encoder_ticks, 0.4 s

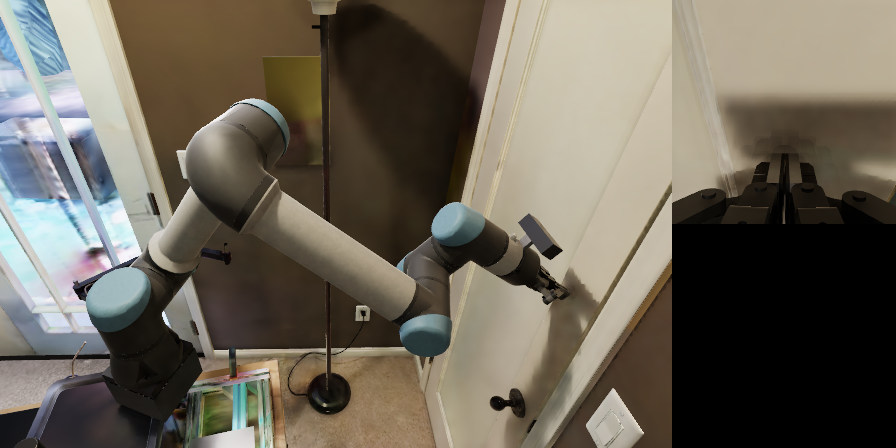R joints -263 -53 86 -177 -79 -8, 285 -813 1273, 29 -77 -57, -93 -36 0, 1. Camera -351 -582 1799, 77 28 -58, 34 -94 0
-942,1451,3023,29,1150,1956,1

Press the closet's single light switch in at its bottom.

-942,1454,3018,31,1149,1956,0
